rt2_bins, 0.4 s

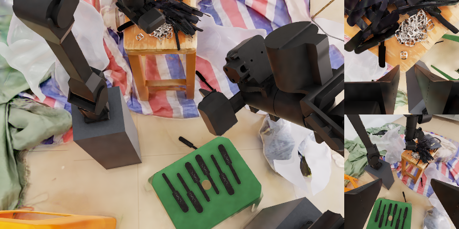R 114 23 283, 24 73 -64, 95 -31 0, 86. L 264 344 73, 0 0 -100, -28 -96 0, 26. Camera -145 -42 742, 31 21 -93, 53 -85 -2

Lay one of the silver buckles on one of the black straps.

0 208 83 128 128 128 61 0 128 128 128 128 128 128 177
